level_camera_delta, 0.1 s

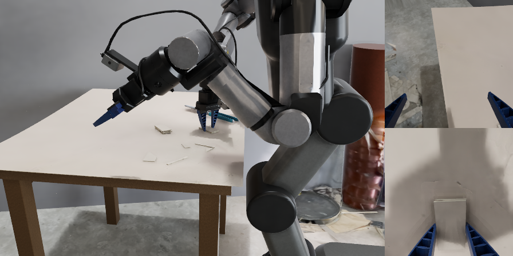R 59 475 1250, -2 100 -1, -77 -2 -64, 35. L -204 287 834, -76 61 24, 29 -2 96, 101. Camera 483, 0 36 93, 100 0 0

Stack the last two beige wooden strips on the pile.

R496484498500500500494
